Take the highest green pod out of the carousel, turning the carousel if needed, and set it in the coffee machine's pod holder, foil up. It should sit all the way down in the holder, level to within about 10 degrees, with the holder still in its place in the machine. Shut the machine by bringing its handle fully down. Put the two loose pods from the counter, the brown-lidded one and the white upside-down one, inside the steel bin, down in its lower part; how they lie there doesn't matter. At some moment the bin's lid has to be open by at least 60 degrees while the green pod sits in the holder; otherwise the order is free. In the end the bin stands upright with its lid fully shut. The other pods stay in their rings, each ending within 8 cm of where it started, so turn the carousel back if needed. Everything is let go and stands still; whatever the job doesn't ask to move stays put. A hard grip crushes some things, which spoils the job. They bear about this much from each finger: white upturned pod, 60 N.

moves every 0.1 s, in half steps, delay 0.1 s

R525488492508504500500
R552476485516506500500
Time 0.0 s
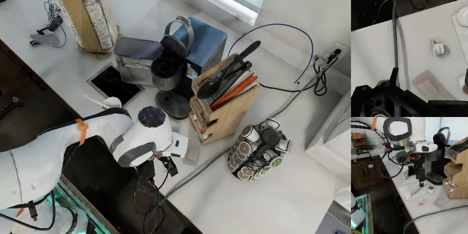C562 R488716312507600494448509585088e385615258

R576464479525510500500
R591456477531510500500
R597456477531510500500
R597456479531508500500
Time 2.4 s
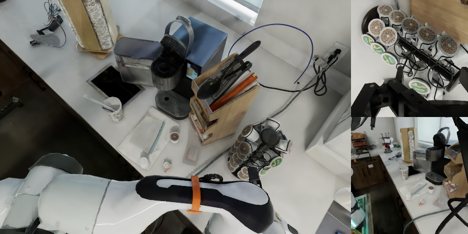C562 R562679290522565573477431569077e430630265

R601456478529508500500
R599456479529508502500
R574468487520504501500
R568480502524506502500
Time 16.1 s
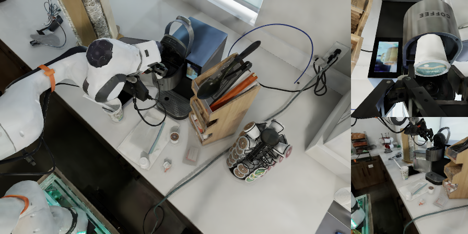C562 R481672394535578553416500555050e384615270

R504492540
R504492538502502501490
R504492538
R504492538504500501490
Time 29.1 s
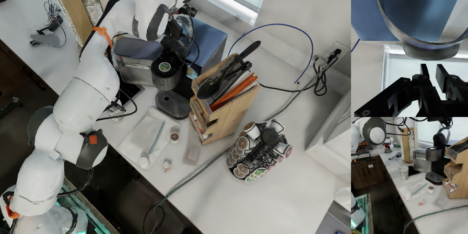C562 R509651444537571560416498554018e424646310

R508524488489506501500
R508522488490506499500
R509520488490506499500
R509520488490506499500
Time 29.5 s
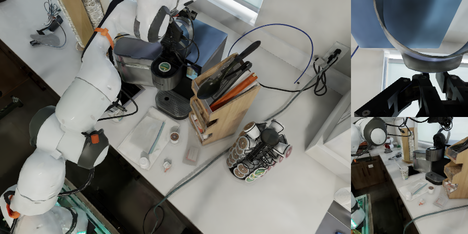C562 R509655444536573558416498554018e425647311

R508520486490506499500
R508522486489506501500
R508522486489506501500
R508522486489506501500
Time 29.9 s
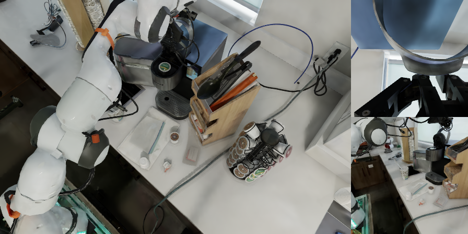C562 R509656444536573558416497555018e425647311

R506520485490506499500
R506520485490506499500
R506520485490506499500
R506520485490506499500
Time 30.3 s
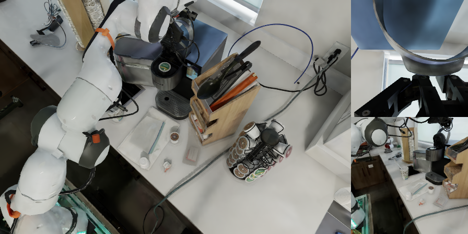C562 R509656444536573558416498555018e425647311

R504520485491506502500
R504518486491506502500
R504518486493506504500
R504518486493506504500
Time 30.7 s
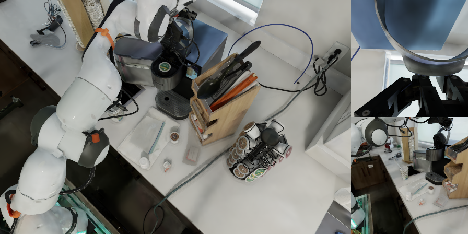C562 R510656444537573557416500555018e425648312

R504518486493504504500
R504518486493504502500
R504518486493504502500
R504518486493504502500
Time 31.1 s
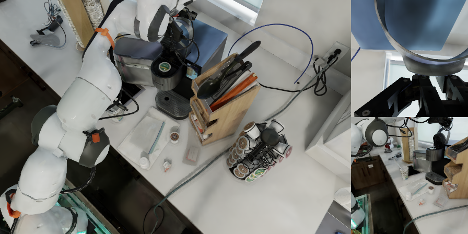C562 R510656444537574557417499555018e425648312

R497522479493504502500
R494524469493504502500
R484518458493504502500
R477512446493504502500
R467504431493504504500
R457496420492504506500
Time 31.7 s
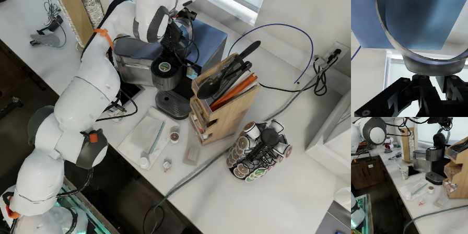C562 R509655443538573557417501555018e423644308

R446492407492504508500
R438490400494504507500
R432492391494504507500
R427496385495504505500
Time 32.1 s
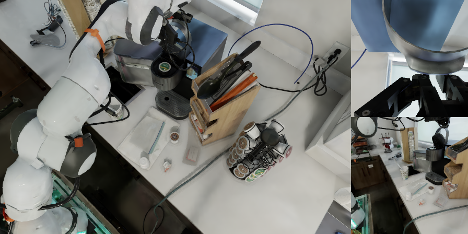C562 R505652435538574556417500556018e419636301

R424504382492502506500
R420512381492502506500
R422524384490500506500
R421532385490500506500
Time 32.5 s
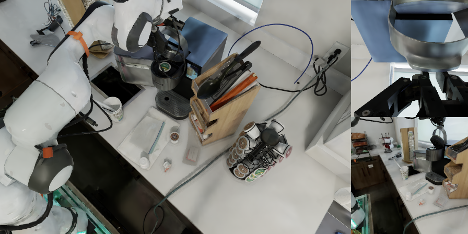C562 R497651423536577553418499557018e411626291

R425544393488500505500
R428552398488500505500
R434560408488500505500
R440566415488500507500
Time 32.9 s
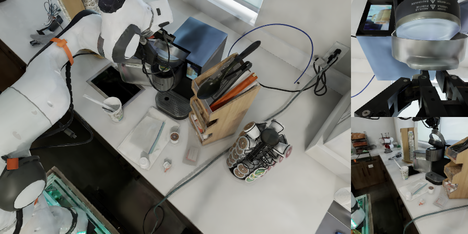C562 R488658410532582547418500557018e401620281

R449570426490498508500
R457570437490498506500
R467562447493498504500
R474554458
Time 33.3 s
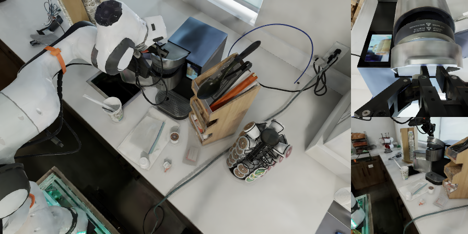C562 R482669402529587541418500557018e396618278

R480542468
R484534473
R487518478
R491512481
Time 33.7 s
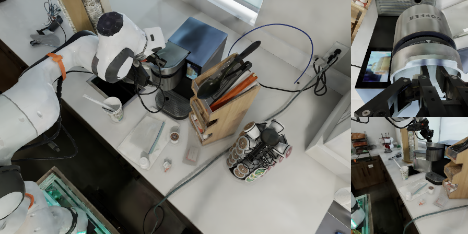C562 R480676400527588539418500557018e394617277

R492508483505500497500
R491504487
R493504488
R492504490505500497500
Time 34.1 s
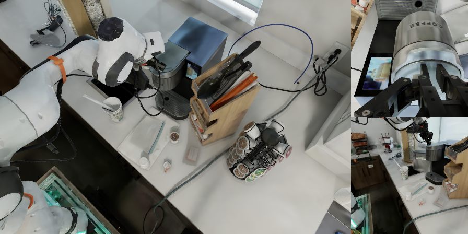C562 R480679399527588539418500557018e394617276

R492500490505500497500
R492506490
R492512490
R491512487
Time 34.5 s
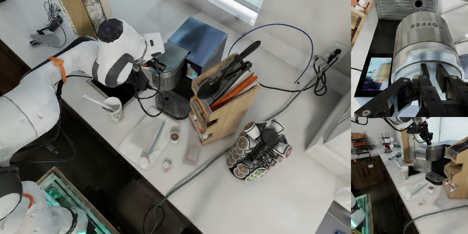C562 R480679399528588539418500557018e393617276

R492512490
R492512490
R492512490
R492512490
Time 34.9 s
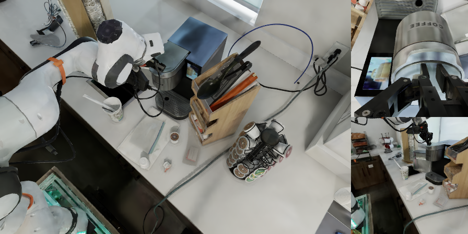C562 R480679399528587540418501557018e393617276

R492512490
R492512490
R492512490
R492512490
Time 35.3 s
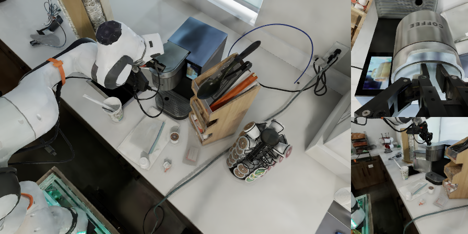C562 R480679399529587541418500557018e392617275

R492512490
R466490487502498501500
R440466484502496499500
R425480501507492498500
R418496519510488494500
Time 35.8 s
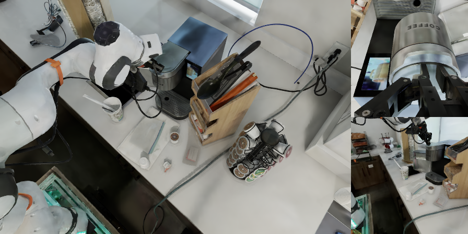C562 R477678398528587541418500557018e391617275

R422518535512486493500
R432534544515486492500
R441540550515486492500
R441548550515486492500
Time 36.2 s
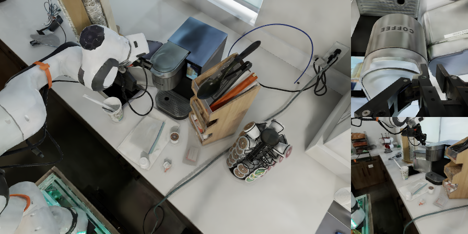C562 R467681404527584547414499552019e387616273

R446546556515486492495
R449546559515486492495
R455548558515486492494
R460552557515488492500
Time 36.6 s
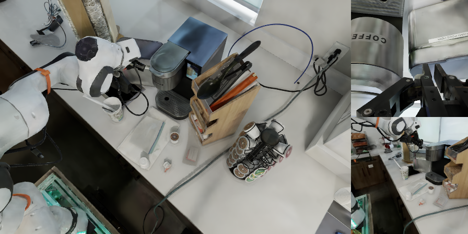C562 R458690411526580553411499546013e388616275

R466556557515488492495
R470560556515488492500
R473564555515490492492
R475564553514490493500
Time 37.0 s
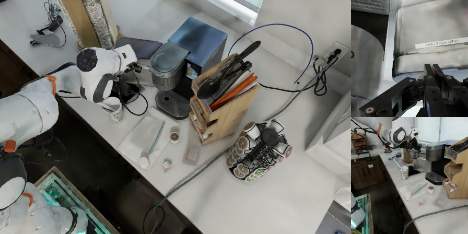C562 R453702418526576560408500540007e393618280

R482542543512494495500
R485536541511494497500
R489526541511496497500
R489522542509496496500
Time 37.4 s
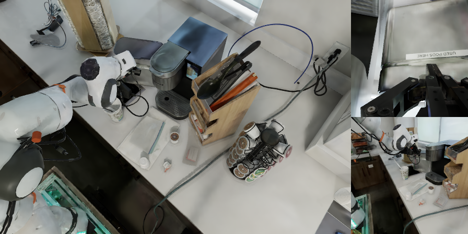C562 R450711422525574563407500536003e399620286

R490512537509496498490
R495500542509498498496
R500488546507498498496
R502482546507500498500
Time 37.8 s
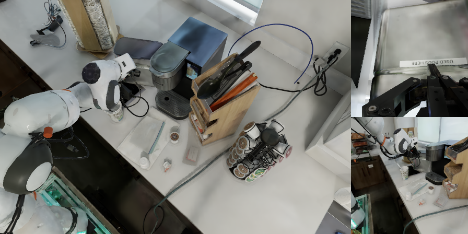C562 R449715425524573564406500535000e401622289

R502482546506500500500
R503480542
R504480538
R507478537
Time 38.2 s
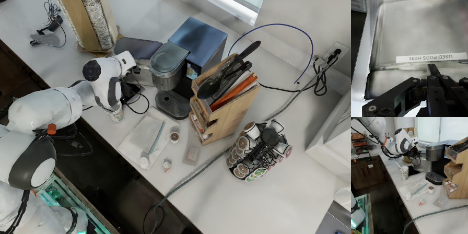C562 R449714429524572565406500535000e402623291

R506478533
R503482528
R502484523
R499486518
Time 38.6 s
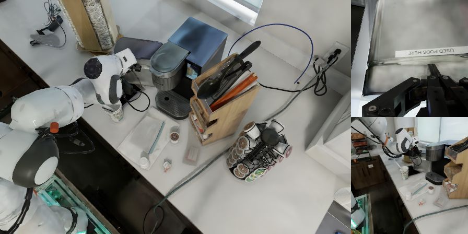C562 R449713431524571566406500535000e403624292

R500486516
R500486515
R500486515
R501488513
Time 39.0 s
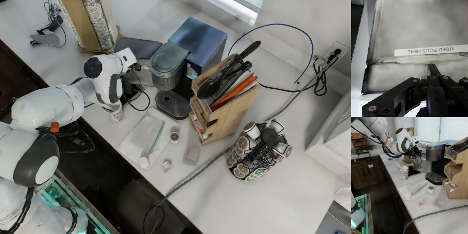C562 R449712432524571566406500535000e403624293

R501494511
R501498504
hold
hold
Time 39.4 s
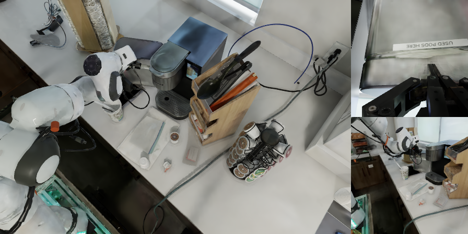C562 R449711433524571566406500535000e403624293

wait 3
R502494501
R503488503
R503482505
R503480505
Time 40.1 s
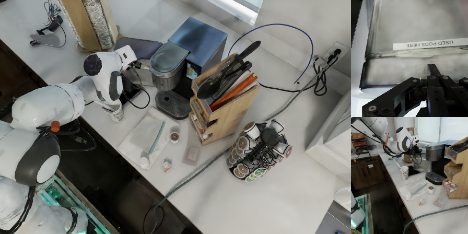C562 R450711434525571566406500535000e403624293

R503472511
R502462517
R503446526
R506434533
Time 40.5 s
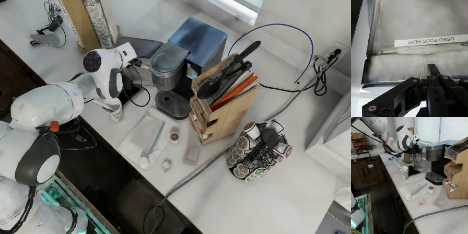C562 R450708435525571565407500536000e403624293

R506422541499498502500
R506416547
R508416556498496501500
R508422564
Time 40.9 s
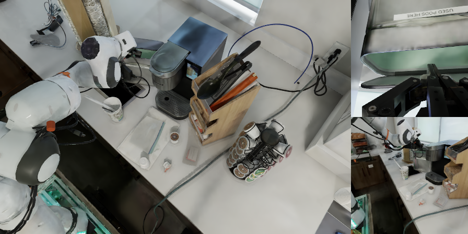C562 R452698440526572565407501537000e403624293

R509436575497496503500
R510446586497496505500
R508462591498494506500
R508474591499494504500
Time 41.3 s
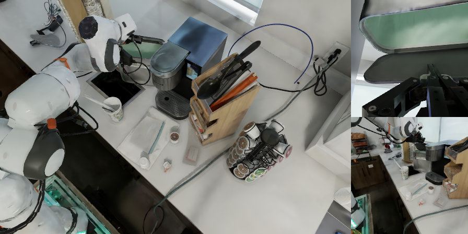C562 R454687449527573562407501538000e405627298

R507486583499494504500
R506494564499494502500
R506498553500494500500
R506498545500494500500
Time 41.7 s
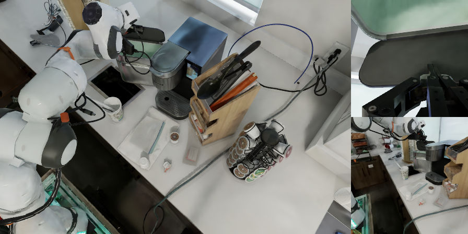C562 R454685457525574562407500537000e408632304

R506498541498494499500
R505498536499494498500
R503498534
R504500532
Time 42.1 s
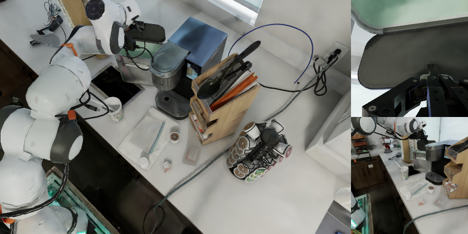C562 R455685462524574562407499537000e410636308

R502500530
R503500528
R503500521
R502500517
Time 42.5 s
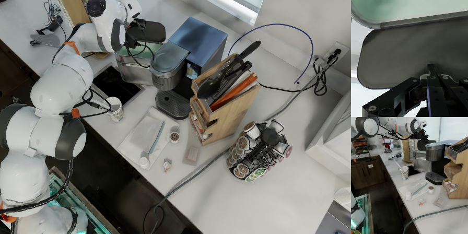C562 R456685465524574562407499537000e410638311

R499500512
R498500508
R498500506
R498500506
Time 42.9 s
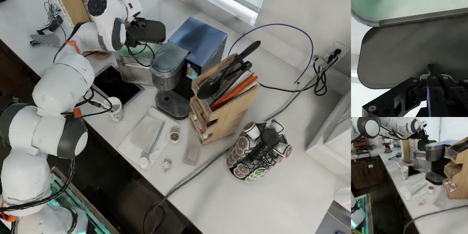C562 R456685466524574562407500537000e411639312

R499502504
R497502503
hold
hold
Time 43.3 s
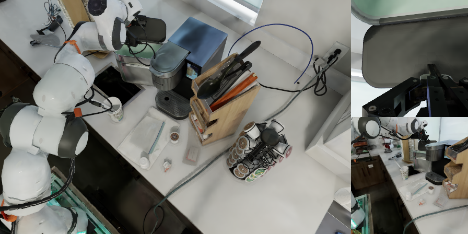C562 R456685467524574562406501535000e411639312

hold
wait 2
R496504470499502504500
R493508440497504505500
R490512412495506505500
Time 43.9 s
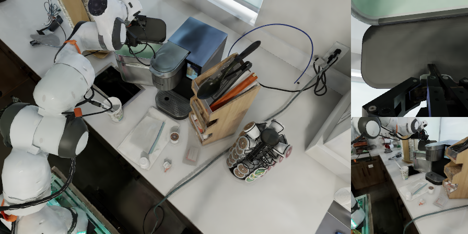C562 R456685466523575562406500535000e410638311

R488510389493506504500
R484510374495508505500
R482510369495508503500
R478514366495506503500
